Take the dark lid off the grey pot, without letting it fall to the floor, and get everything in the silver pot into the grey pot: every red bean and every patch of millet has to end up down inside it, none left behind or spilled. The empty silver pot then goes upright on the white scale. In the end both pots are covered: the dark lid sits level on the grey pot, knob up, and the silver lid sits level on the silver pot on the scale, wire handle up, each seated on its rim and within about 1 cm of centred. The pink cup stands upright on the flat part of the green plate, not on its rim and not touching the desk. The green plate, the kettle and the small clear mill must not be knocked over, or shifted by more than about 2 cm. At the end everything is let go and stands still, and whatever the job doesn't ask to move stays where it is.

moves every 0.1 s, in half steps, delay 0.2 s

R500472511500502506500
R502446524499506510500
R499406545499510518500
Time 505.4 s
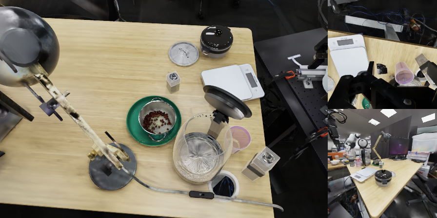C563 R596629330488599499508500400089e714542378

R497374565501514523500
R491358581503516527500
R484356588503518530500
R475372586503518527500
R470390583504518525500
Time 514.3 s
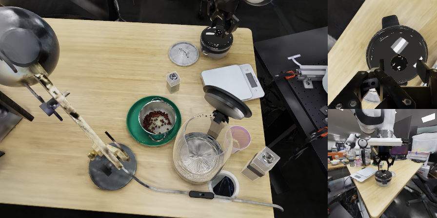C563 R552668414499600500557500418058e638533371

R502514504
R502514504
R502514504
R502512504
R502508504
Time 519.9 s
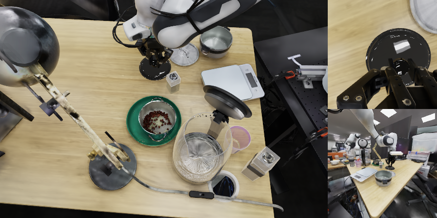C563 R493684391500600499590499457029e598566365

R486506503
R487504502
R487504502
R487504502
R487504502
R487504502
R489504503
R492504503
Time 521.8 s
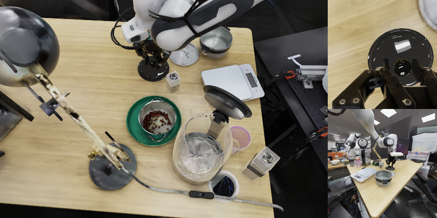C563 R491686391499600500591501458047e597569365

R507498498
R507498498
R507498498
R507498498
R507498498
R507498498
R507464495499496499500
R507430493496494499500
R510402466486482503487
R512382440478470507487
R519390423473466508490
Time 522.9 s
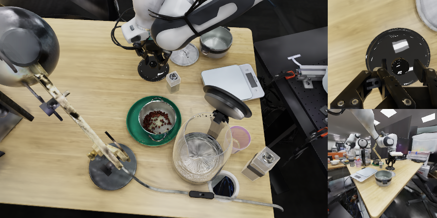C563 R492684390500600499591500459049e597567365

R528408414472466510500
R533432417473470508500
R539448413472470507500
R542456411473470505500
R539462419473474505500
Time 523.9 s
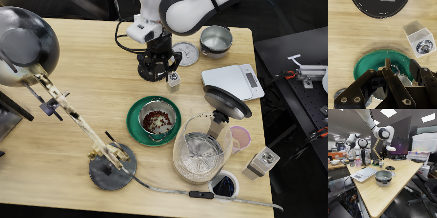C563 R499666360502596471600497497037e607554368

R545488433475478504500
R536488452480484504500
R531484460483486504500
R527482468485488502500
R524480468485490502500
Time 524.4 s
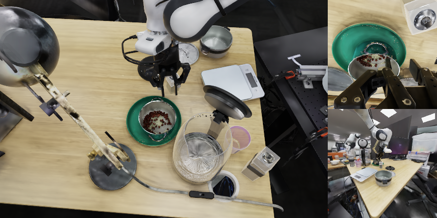C563 R506667348507592460599498513037e608553368

R522480474486492503500
R519480477487492502500
R518482481489494503500
R515482481489494503500
R515482481489496503500
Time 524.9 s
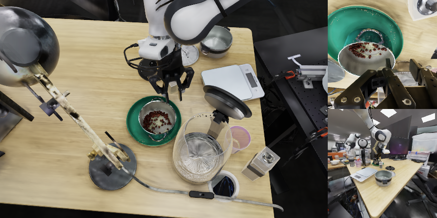C563 R509667342511589456598498520037e608553368

R513482482490496502500
R511482488490498502500
R508482494493500502500
R506482497494500503500
R504484498494500503500
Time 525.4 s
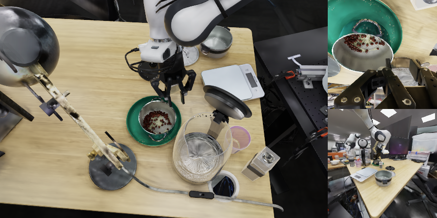C563 R511667339513588454597498524037e608553368

R504484498494502503500
R504484498494502503500
R504484501
R504488501
R504492501
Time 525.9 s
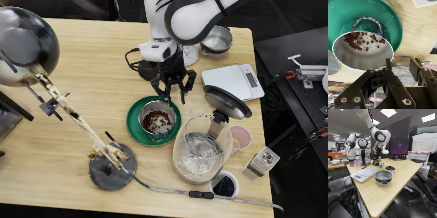C563 R511666339513587452597499523037e608553369

hold
hold
R499504501
R496504502
R496504502
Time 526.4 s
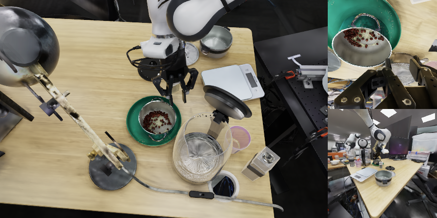C563 R512665339512586451597500523037e609551369

R497502500
R496502499
R496502499
R496502499
R496502499
R496502499
R496502499
R496502499
R496502499
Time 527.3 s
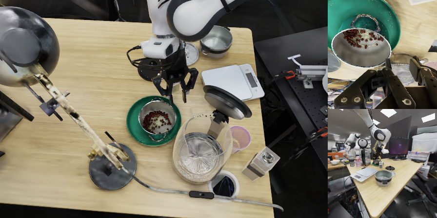C563 R512665339512586451597500523037e609552369

R496502502
R496502502
R488520484
R483534471
R483538468
R483546471
R485546481
R485542486
R487536488
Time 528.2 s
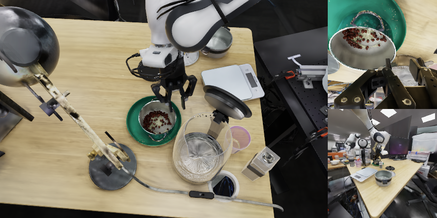C563 R511670335512587452597500524037e607554367

R490530491
R491526492
R493524493
R493522493
R494522495
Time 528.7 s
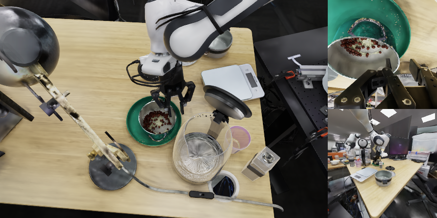C563 R511676334512587452597499523037e605557367

R494518495
R493514493
R493508493
R493506493
R493504493
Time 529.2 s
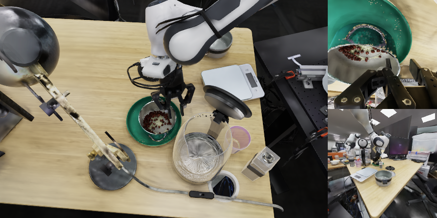C563 R511679334512587452597499523037e604558367

R493504493
R494504495
R496502499
hold
hold
hold
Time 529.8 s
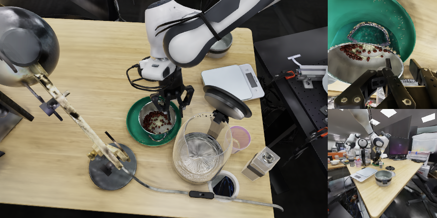C563 R510679333512587452597500523037e603558367

hold
hold
hold
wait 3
R503500500500500500462
R503500500500500500462
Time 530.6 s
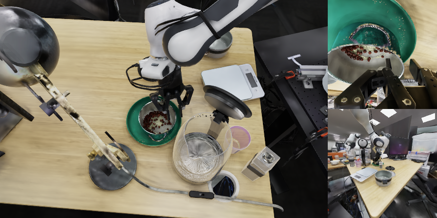C563 R510679333511586451597500523037e603559367

R503500500500500500464
R503500500500500500474
R503500500500500500483
R503500500500500500492
R503500500500500500493
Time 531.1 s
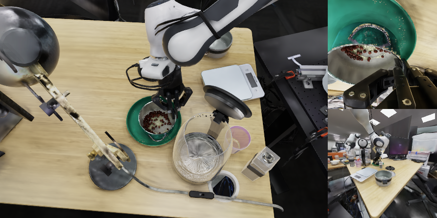C563 R510679333511586451597500523008e603559367

R503500500500500500493
hold
hold
hold
hold
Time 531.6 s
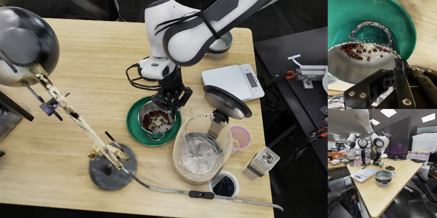C563 R510679333511586451597500523007e604558367

R504470501504500501493
R504440504507500501493
R525404526519498503493
R547376549530496506493
R574370576537498507493
R595374595538498505493
R581410574530500503493
R575434572526502502493
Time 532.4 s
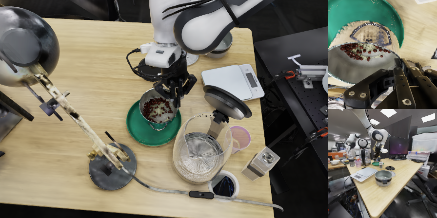C563 R512665340508592461597502526007e612549366

R568452571523502502493
R564460578524502503493
R548466563521504503493
R545464566521504506493
R544464573523504508493
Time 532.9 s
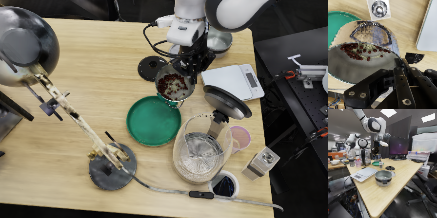C563 R524655353507596474596500528007e626538367

R547464584526504507493
R538468568521504506493
R538470571521504506493
R539474576523504508493
R541476589526506507493
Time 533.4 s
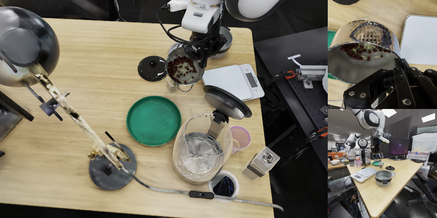C563 R532651365505599484596499528007e635534368

R533476574520506508493
R533476576520506508493
R533476582523506508493
R536478593526506507493
R529480575520506508493
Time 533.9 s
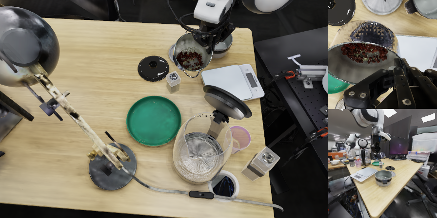C563 R538650378503600495596498528007e642531369

R527480577520506508493
R529480581522506509493
R532480592524506509493
R526482575520506508493
R527482577520506508493
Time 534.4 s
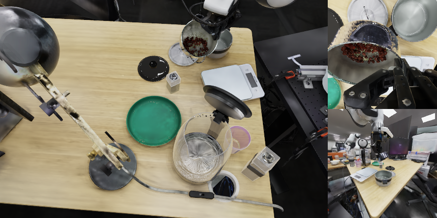C563 R544649392501600507596497527007e648529371

R528484582523506508493
R531486594524506509493
R523486575520504508493
R526488575520504508493
R527490580522504509493
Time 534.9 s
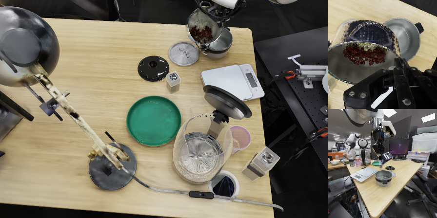C563 R550650407500598518596495526007e652528372

R531494591523506510493
R524492574519506509493
R524496571519506509493
R523498567519504509493
R521500566519504509493
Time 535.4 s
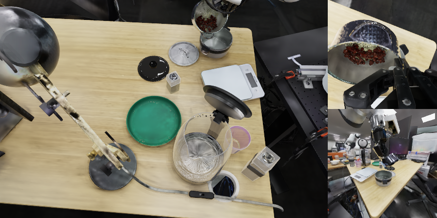C563 R557652421499596529597493525007e654528373

R519498559516504509493
R513498550513504509493
R509496544512504508493
R506496538512504508493
R501494534509504508493
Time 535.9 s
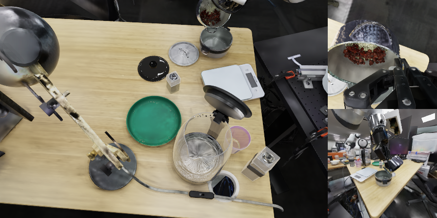C563 R562655430498593536597493524007e655528375

R501494531509504508493
R498494531507504507493
R498496531507504507493
R498496531507502507493
R494496527507502507493
